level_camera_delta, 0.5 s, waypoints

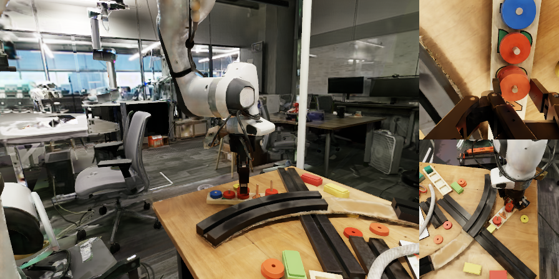R 90 293 621, 1 100 1, 9 -1 100, 36. Camera 338, -1 23 97, 100 3 0

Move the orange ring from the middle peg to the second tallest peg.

R498491497500499500489
